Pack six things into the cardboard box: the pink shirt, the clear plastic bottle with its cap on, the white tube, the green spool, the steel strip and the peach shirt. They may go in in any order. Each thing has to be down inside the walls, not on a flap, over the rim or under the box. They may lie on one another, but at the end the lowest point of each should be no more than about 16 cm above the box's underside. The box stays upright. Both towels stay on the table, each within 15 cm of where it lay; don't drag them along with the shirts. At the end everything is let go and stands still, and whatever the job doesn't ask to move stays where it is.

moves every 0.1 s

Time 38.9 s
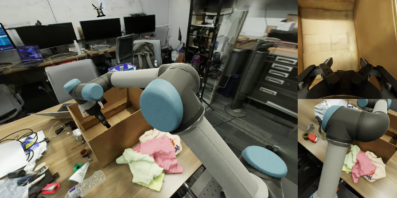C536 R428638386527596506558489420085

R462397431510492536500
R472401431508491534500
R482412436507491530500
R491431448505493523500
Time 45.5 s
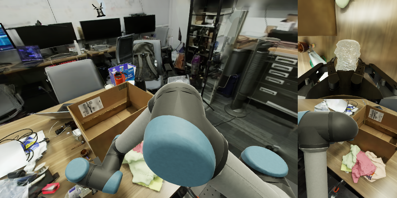C536 R417684326481595523561530427057

hold
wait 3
R501495500
R501489500
R500483500
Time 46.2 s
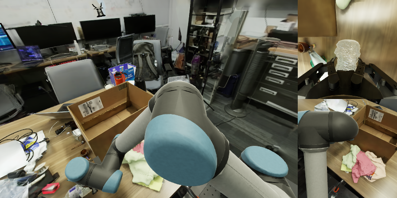C536 R417684326482596523561529427057

R499480500
R498483500
R498488500
R498492500
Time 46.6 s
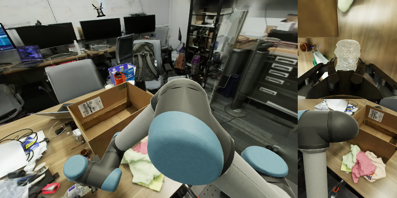C536 R417681326483596523562529427057

R498492500
R498492500
R498492500
R498494500
R499496500
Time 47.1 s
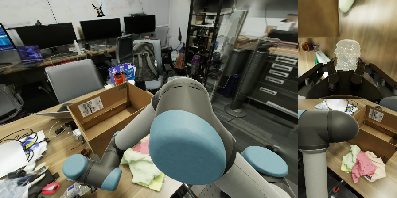C536 R417679326482596523561530427057

R499498500
hold
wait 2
R500490501
R501466505500501499490
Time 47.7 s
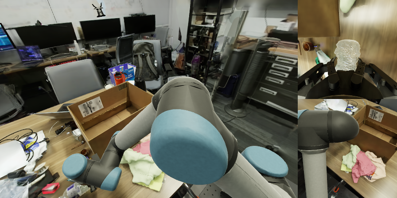C536 R417677327482596523561530427057

R505433509499502499490
R513404512498503498490
R523387512498504498490
R532384510498504498490
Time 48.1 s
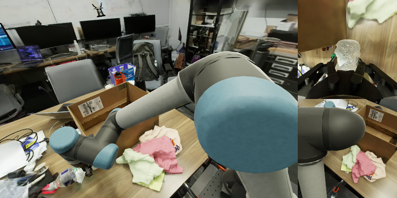C536 R423643330485596522559526424057

R538393507498504499490
R537413504498503499490
R527443502
R513474501
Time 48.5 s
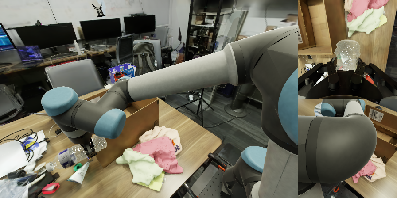C536 R434615331487597521557524422057

R503494501
hold
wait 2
R495499520500500498490
R487496568501500495490
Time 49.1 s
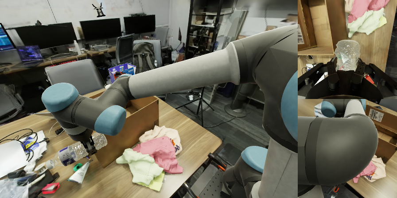C536 R434613336488597521557524422057

R483493629501501491490
R489497603501501493490
R499499617500501492490
R511502618499500492490
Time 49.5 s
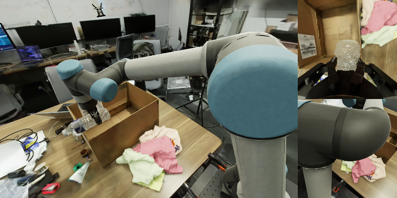C536 R431610376497597522559520421057

R510502604499500494490
R511505560499500496490
R504506520
R503504516
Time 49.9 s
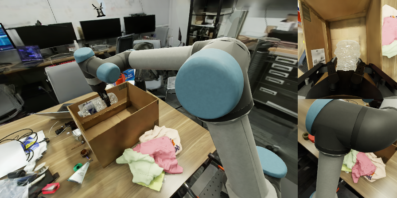C536 R434610400501598522559517421057

R500506500
R500506500
R500505500
R500503500
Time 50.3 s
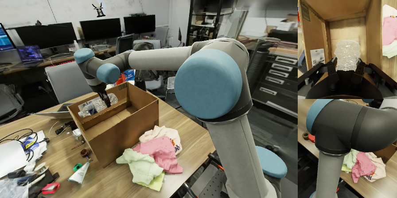C536 R434611400501598521559516421057

R500502500
hold
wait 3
R499513510500501498490
R499546536501503495490
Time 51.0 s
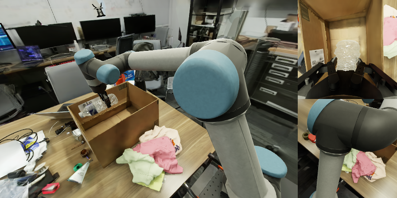C536 R434614402503598521559515421057

R503590568503506490490
R513626589504507487490
R512588562502505490490
R519589556502505491490
